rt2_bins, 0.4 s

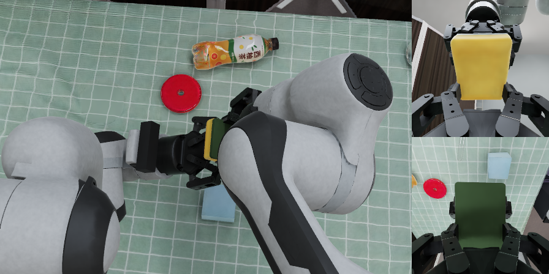R 433 16 312, -1 44 -90, -100 -3 -1, 55. L 434 -1 270, 3 -82 57, -100 -3 1, 55. Camera 217 26 1088, 27 3 -96, 11 -99 0

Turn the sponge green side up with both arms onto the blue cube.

0 129 128 127 128 127 127 209 128 128 128 128 128 128 208
